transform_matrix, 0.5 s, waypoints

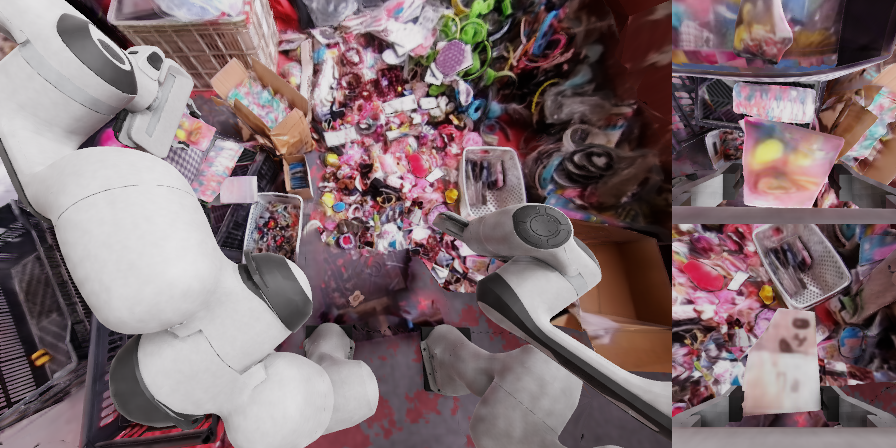R 352 -176 256, 5 -14 -99, -52 -85 9, 60. L 600 529 405, -2 -16 -99, 98 -22 2, 71. Camera 280 154 859, 19 4 -98, 1 -100 -4
right matrix: 0.851 -0.523 0.048 0.352 -0.513 -0.847 -0.140 -0.176 0.114 0.095 -0.989 0.256; gripper: 0.060
left matrix: 0.220 0.975 -0.015 0.600 0.962 -0.220 -0.162 0.529 -0.162 0.021 -0.987 0.405; gripper: 0.071

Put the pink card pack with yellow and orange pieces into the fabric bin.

right matrix: 0.489 -0.872 -0.001 0.295 -0.865 -0.485 -0.125 -0.382 0.108 0.062 -0.992 0.309; gripper: 0.058
left matrix: 0.240 0.970 -0.028 0.532 0.961 -0.242 -0.134 0.632 -0.137 0.005 -0.991 0.426; gripper: 0.069
